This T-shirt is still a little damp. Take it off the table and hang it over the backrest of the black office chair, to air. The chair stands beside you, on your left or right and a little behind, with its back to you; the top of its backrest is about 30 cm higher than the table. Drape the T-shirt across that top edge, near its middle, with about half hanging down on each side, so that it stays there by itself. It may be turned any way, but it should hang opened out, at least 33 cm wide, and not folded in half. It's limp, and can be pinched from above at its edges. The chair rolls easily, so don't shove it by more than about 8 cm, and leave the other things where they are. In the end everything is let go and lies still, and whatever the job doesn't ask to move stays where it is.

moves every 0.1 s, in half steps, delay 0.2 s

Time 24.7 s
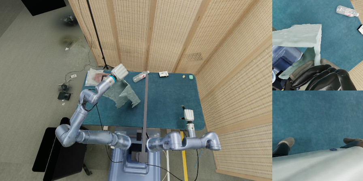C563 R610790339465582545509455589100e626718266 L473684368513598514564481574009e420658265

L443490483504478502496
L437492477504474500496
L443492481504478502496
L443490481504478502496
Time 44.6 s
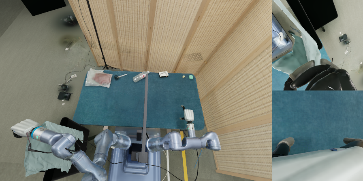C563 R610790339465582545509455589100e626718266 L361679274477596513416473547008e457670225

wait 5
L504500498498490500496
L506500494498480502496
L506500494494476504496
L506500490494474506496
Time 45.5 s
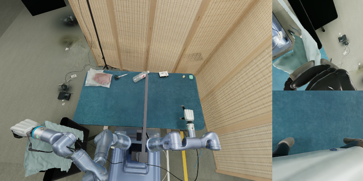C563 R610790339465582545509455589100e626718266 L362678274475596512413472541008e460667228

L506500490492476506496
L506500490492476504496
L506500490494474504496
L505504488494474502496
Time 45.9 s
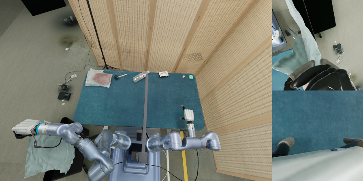C563 R610790339465582545509455589100e626718266 L363678273470595506409470528008e466662236

L505504488494474502496
L505502488494474502496
L506502490494484502496
L502502492496494500496
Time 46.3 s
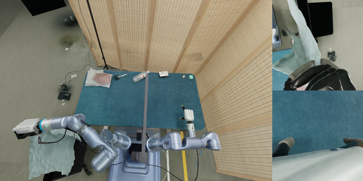C563 R610790339465582545509455589100e626718266 L364678272467595498406468510009e470656248

L502502496
hold
hold
hold
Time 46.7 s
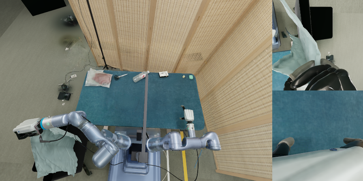C563 R610790339465582545509455589100e626718266 L364678271467594496406468509009e470655251

hold
hold
hold
hold
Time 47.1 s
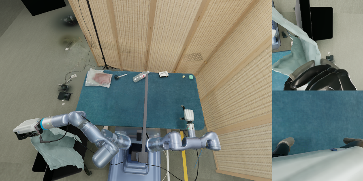C563 R610790339465582545509455589100e626718266 L364678271467594496406468508009e470655251

hold
hold
hold
hold
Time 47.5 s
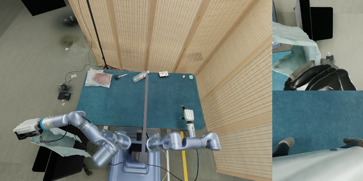C563 R610790339465582545509455589100e626718266 L364678271467594496406468508009e470655251

hold
hold
hold
hold
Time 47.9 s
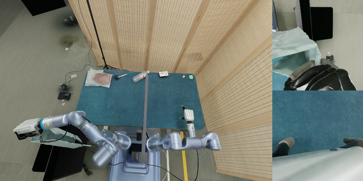C563 R610790339465582545509455589100e626718266 L364678271467594496406468508009e470655251

hold
hold
hold
hold
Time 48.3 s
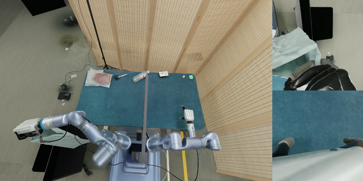C563 R610790339465582545509455589100e626718266 L364678271467594496406468508009e470655251

hold
hold
hold
hold
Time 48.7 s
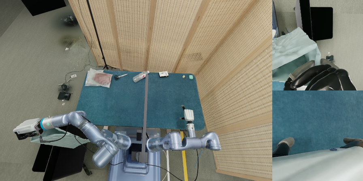C563 R610790339465582545509455589100e626718266 L364678271467594496406468508009e470655251

hold
hold
hold
hold
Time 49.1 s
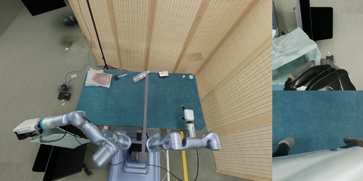C563 R610790339465582545509455589100e626718266 L364678271467594496406468508009e470655251

hold
hold
hold
L496500498502510500496
L492500496504522498496
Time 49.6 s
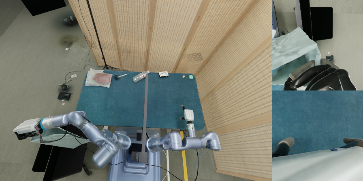C563 R610790339465582545509455589100e626718266 L364678271467594496406468508009e470656249

L490500496508526496496
L490500500510528496496
L490498502512528497496
L490500502512526497496
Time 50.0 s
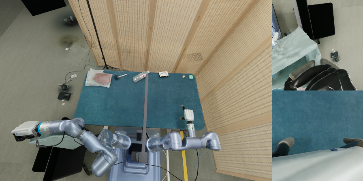C563 R610790339465582545509455589100e626718266 L363679269470595500407470521009e469660241

L490500500510526498496
L488498501510526496496
L494498502510516498496
L498500506506506500496
